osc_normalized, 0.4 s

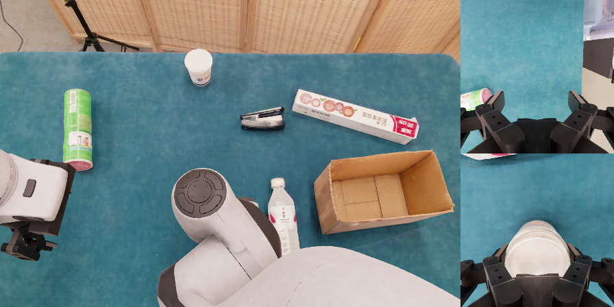R 344 17 67, 0 0 -100, -100 1 0, 68. L 327 268 250, 0 0 -100, -100 2 0, 85. Camera 228 -32 819, 38 3 -93, 6 -100 -1

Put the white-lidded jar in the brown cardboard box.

[0.050, -0.152, 0.604, 0.007, 0.001, -0.414, -0.18, 0.000, 0.000, 0.000, 0.000, 0.000, 0.000, -0.99]
